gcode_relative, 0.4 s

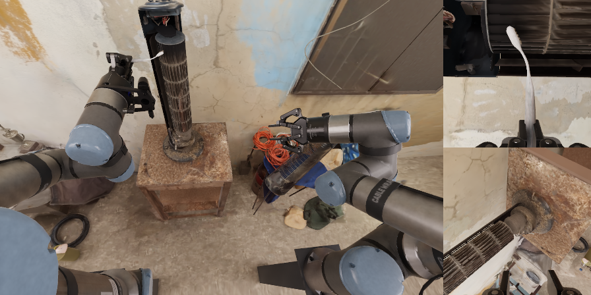R 408 -211 801, 42 69 -59, -76 -9 -65, 40. L 570 220 949, 100 -7 -5, -5 0 -100, 9. Camera 40 34 1303, 53 -12 -84, -10 -99 7

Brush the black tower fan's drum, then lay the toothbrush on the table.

T1 G91 G1 X0.0 Y0.0 Z0.0 A0.0 B0.0 C0.0 S39.6
T2 G91 G1 X-2.5 Y-15.7 Z2.5 A0.0 B0.0 C0.0 S0.3
